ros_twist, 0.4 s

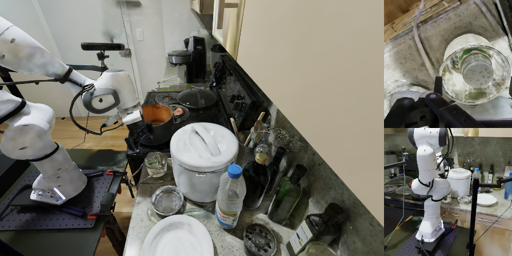R 364 66 97, 17 -10 -98, 45 89 -1, 72. Camera 556 -519 639, 2 80 -59, 100 -2 0

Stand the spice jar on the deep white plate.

twist: {linear: {x: 0.001, y: 0.001, z: 0.001}, angular: {x: 0.00, y: 0.00, z: 0.00}}
gripper: {position: 0.072}
